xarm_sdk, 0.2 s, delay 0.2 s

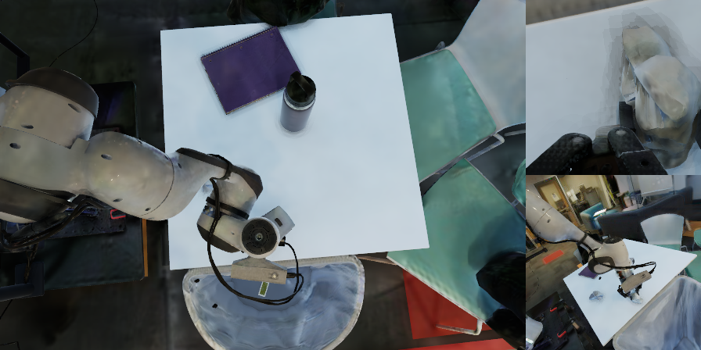R 524 -236 27, 0 -1 -100, -97 24 -1, 39. Camera 529 -256 1116, 3 18 -98, 99 -12 0
arm.set_servo_cartesian([524.4, -236.5, 27.5, -179.6, -0.3, -104.0])
arm.set_gripper_position(380)

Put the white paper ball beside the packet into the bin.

arm.set_servo_cartesian([508.1, -282.2, 74.5, -180.1, 0.0, -102.2])
arm.set_gripper_position(0)
